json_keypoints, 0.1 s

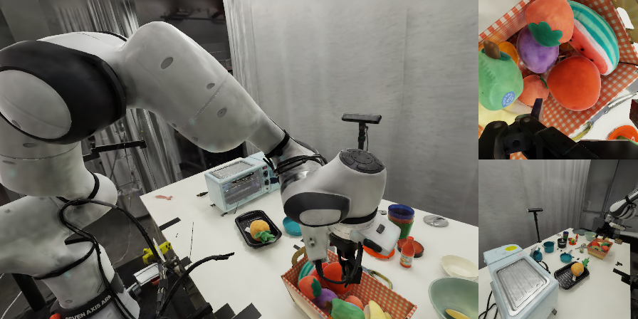R 531 -305 161, 19 24 -95, 61 73 31, 88. Camera 121 -551 636, 51 80 -33, 80 -58 -16
{"arm": {"points": [507.2, -333.6, 275.0, 497.9, -344.7, 144.2, 563.3, -265.4, 177.5]}}

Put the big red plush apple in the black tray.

{"arm": {"points": [509.2, -337.5, 265.6, 500.3, -348.4, 134.7, 563.7, -267.4, 168.4]}}
